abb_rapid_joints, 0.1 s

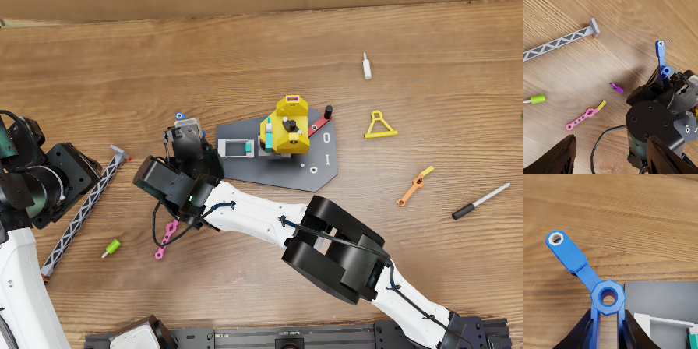R joints 60 136 101 -20 49 36, 394 171 79, 85 -2 -52, 6 -99 13, 17. L joints 22 73 90 -84 13 -21, 250 307 299, 44 -6 -89, 54 -78 32, 47. Camera 34 27 900, 33 2 -94, -4 -100 -4
T_ROB_R: MoveAbsJ [59.6,136.1,101.3,-20.1,48.6,36.5], vmax, fine, tool0;
T_ROB_R: g_MoveTo 17.2;
T_ROB_L: MoveAbsJ [21.7,72.6,89.5,-83.5,12.6,-21.0], vmax, fine, tool0;
T_ROB_L: g_MoveTo 46.9;

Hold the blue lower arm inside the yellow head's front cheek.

T_ROB_R: MoveAbsJ [59.2,124.6,87.3,-7.6,52.0,22.4], vmax, fine, tool0;
T_ROB_R: g_MoveTo 0.0;
T_ROB_L: MoveAbsJ [15.6,76.2,94.0,-83.5,18.2,-31.7], vmax, fine, tool0;
T_ROB_L: g_MoveTo 47.1;
